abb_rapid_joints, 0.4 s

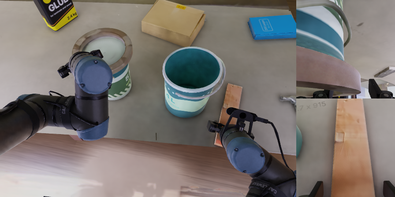R joints -33 -94 -166 3 56 67, 375 -247 14, 60 -16 -79, -25 -97 0, 87. L joints -91 -87 -138 1 121 153, 488 296 221, 60 51 -62, -64 77 0, 56. Camera 54 -9 743, 50 8 -86, 9 -99 -4
T_ROB_R: MoveAbsJ [-33.1,-93.7,-165.7,3.5,55.8,66.6], vmax, fine, tool0;
T_ROB_R: g_MoveTo 86.9;
T_ROB_L: MoveAbsJ [-90.9,-87.3,-138.0,1.2,121.0,152.7], vmax, fine, tool0;
T_ROB_L: g_MoveTo 56.1;

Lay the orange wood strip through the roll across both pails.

T_ROB_R: g_MoveTo 47.6;
T_ROB_L: MoveAbsJ [-91.0,-87.3,-138.2,1.3,121.0,152.7], vmax, fine, tool0;
T_ROB_L: g_MoveTo 16.0;
